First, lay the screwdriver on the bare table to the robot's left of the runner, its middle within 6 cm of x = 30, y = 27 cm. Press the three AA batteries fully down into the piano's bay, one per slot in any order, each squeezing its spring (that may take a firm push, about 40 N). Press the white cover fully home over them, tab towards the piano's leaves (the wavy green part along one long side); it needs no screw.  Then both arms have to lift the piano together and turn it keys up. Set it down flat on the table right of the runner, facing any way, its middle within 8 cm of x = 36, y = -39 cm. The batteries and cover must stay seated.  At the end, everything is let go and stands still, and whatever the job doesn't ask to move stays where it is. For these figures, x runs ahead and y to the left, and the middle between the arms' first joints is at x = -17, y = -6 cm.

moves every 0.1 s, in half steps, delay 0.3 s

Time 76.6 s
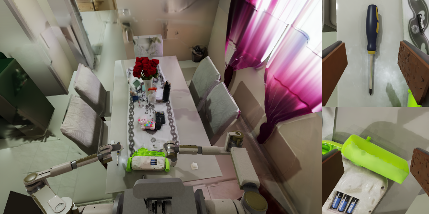C550 R511804367501600500542500409069 L405794389495591541599500514052

R522502499500522500500
R522502501500522500500
R526504499500526500500
R522504499500522500500
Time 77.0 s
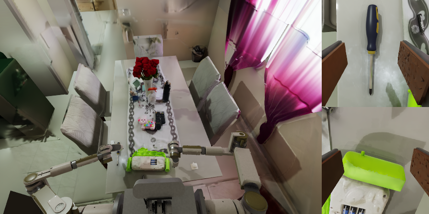C550 R516804366501600500525500403069 L405794389495591541599500514052

R522502499500520500500
R526502499500526500500
R524504499500522500500
R524504499500522500500
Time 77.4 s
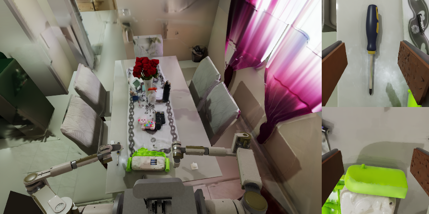C550 R521805366501600500507500400069 L405794389495591541599500514052

R526504499500526500500
R522504499500522500500
R522504499500522500500
R526504499500526500500
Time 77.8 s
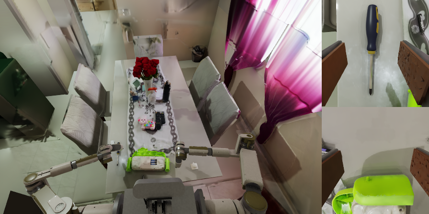C550 R526805366501600500488500401069 L405794389495591541599500514052

R524504499500522500500
R524504499500522500500
R526504497500526500500
R522504499500520500500
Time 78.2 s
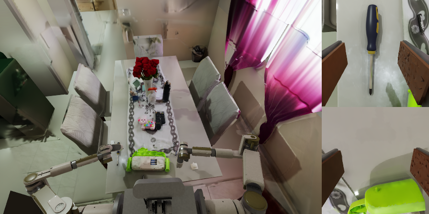C550 R531806366501600500470500404069 L405794389495591541599500514052

R522506499500520500500
R526506499500526500500
R524504499500522500500
R524506499500522498500
